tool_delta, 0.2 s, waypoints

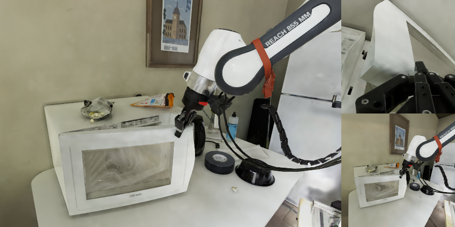R 39 244 569, -31 94 15, -49 -2 -87, 0. Camera 534, 1 29 96, 100 -5 0

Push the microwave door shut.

R468439511503499501500
